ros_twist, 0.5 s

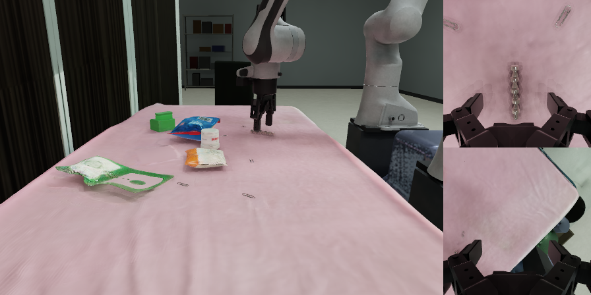R 379 -433 331, 1 -1 -100, -73 -68 0, 85. L 412 -100 27, 0 -1 -100, -45 -89 1, 85. Camera 470 911 266, 7 -95 -30, -100 -8 0

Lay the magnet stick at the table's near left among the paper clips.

right_twist: {linear: {x: -0.002, y: 0.001, z: -0.002}, angular: {x: 0.00, y: 0.00, z: 0.00}}
right_gripper: {position: 0.085}
left_twist: {linear: {x: -0.001, y: 0.000, z: 0.000}, angular: {x: 0.00, y: 0.00, z: 0.00}}
left_gripper: {position: 0.081}
